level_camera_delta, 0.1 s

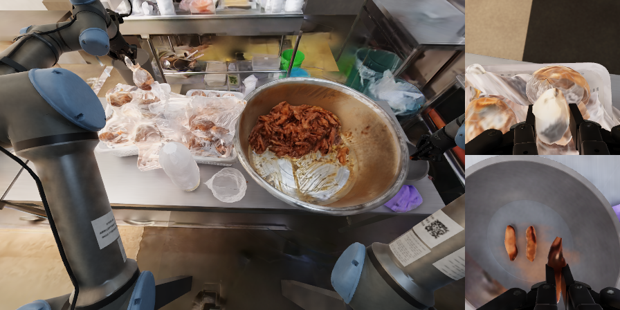R 778 704 399, 0 100 0, -13 0 -99, 8. L -483 505 803, -9 93 36, 99 4 15, 30. Camera 825, -1 86 51, 100 2 0

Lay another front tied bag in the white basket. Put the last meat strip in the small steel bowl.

R499527499500500500492 L503511471501500500470
